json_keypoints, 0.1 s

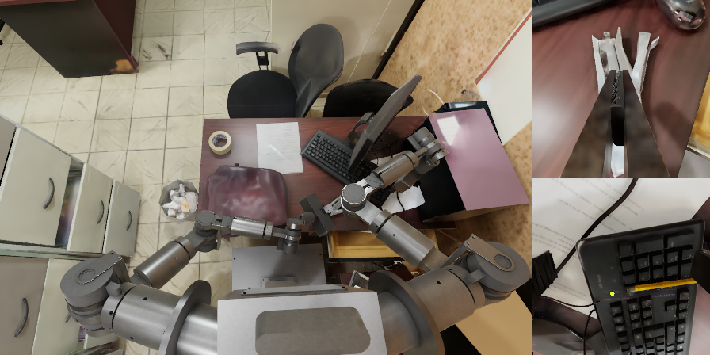R 410 -543 110, 0 0 -100, -67 74 0, 96. L 314 -233 74, 30 -62 -72, -90 -43 0, 0. Camera 77 53 1259, 32 -1 -95, -5 -100 -1
{"right": {"points": [409.8, -543.2, 229.9, 449.1, -586.4, 110.1, 371.4, -500.2, 109.7]}, "left": {"points": [278.2, -158.2, 160.8, 305.1, -237.3, 74.2, 323.1, -228.7, 74.2]}}

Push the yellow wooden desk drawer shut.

{"left": {"points": [262.0, -164.3, 159.9, 282.8, -245.7, 73.7, 301.6, -238.8, 74.0]}}
